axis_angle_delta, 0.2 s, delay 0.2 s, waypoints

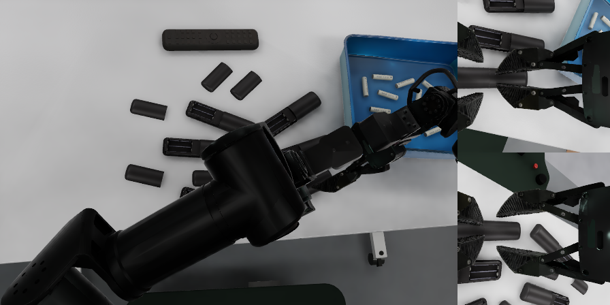R 378 -73 50, -24 56 -79, 92 39 0, 14. L 365 -38 50, 18 -43 -88, -92 -38 0, 43. Camera 161 220 872, 31 -16 -94, -6 -99 14

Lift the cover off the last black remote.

right position: -0.1 0.1 -0.6; rotation: 0.60 -0.30 -0.75 0.3; gripper: 1.4
left position: -0.1 -0.1 -0.5; gripper: 4.4
